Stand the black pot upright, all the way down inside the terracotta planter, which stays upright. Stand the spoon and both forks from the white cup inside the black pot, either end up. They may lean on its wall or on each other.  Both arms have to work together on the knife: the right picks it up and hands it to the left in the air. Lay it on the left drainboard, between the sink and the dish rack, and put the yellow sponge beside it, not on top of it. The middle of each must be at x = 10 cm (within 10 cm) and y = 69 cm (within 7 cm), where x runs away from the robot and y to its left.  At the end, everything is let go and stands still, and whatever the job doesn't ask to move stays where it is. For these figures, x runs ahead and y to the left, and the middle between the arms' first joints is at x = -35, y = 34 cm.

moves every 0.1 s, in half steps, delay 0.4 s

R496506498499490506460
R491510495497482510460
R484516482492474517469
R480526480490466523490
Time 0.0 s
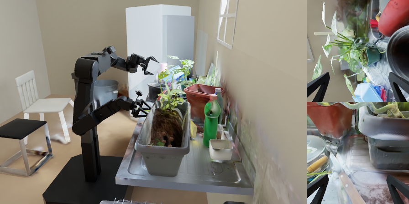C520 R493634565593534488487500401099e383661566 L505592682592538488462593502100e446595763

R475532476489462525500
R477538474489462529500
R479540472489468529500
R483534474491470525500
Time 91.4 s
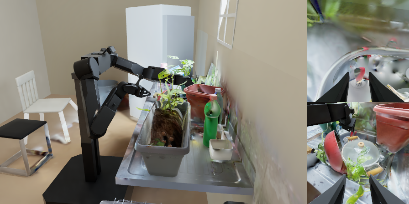C520 R492618605585536539542501409039e422643530 L583650660547588498502497400032e495599699

L500504496
L500502496
L500502496
L500502496
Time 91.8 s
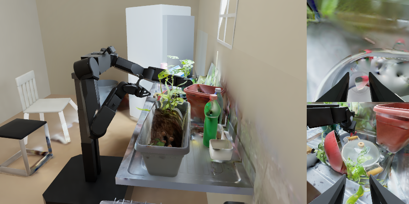C520 R492618605585536539542501409039e422643530 L584654661547588500503498400032e495599697

L500502496
hold
hold
hold
hold
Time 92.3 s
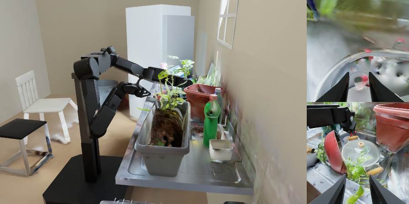C520 R492618605585536539542501409039e422643530 L584654660546589500503498400032e495599696

L502498502500500498468
L500498500500500498468
L500500500500500500482
L500500500500500500491
L500500500500500500491
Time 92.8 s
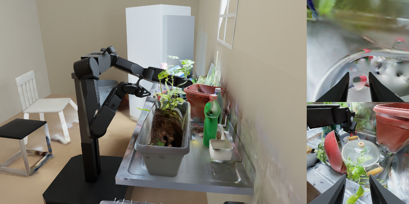C520 R492618605585536539542501409039e422643530 L584655660547588500502499400026e495599696

L500500500500500500491
L506480501500500498491
L512462503500500496491
L521442506499500492491
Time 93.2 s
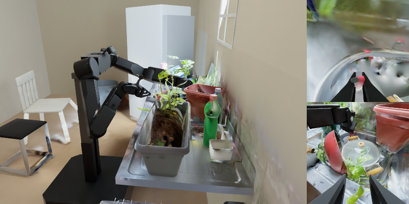C520 R492618605585536539542501409039e422643530 L584655660547588500502499400010e495599696

L527426505499500490491
L528422503499500488491
L525432509499500490491
L515458510499500494491
L512470515
L509474513
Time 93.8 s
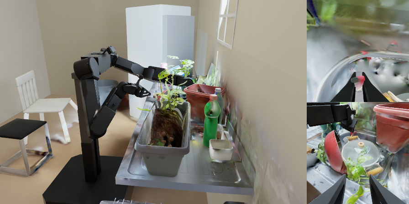C520 R492618605585536539542501409040e422643530 L585650659548588500502499400010e496597696

L511474511
L511474511
L511474511
L509478511
